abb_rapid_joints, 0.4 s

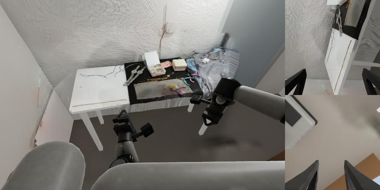R joints -25 55 -42 -116 4 77 -44, 433 -253 118, 0 0 -100, 76 -65 0, 37. L joints 33 42 -31 -136 -65 39 10, 423 125 160, 98 1 -21, -19 -28 -94, 85. Torso joints 703. Base. Camera 64 59 680, 70 0 -72, -1 -100 0
T_ROB_R: MoveAbsJ [-24.8,54.5,-42.2,-115.6,4.0,77.2,-43.7], vmax, fine, tool0;
T_ROB_R: g_MoveTo 36.8;
T_ROB_L: MoveAbsJ [33.4,42.1,-30.9,-136.2,-64.9,38.5,9.6], vmax, fine, tool0;
T_ROB_L: g_MoveTo 84.6;
Set_torso [702.9];
Set_base [0.0,0.0,0.0];

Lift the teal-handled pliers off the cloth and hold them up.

T_ROB_R: g_MoveTo 37.6;
T_ROB_L: g_MoveTo 84.4;
Set_base [20.0,-3.4,0.3];
